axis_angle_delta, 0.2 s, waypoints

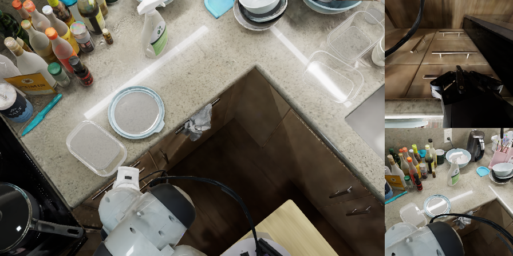R 529 60 -105, 43 1 -91, -2 100 0, 0. Camera 221 -22 1258, 22 -17 -96, -62 -78 0

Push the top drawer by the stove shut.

position: -3.1 -0.5 2.1; rotation: 0.34 0.29 -0.90 0.5; gripper: 3.0
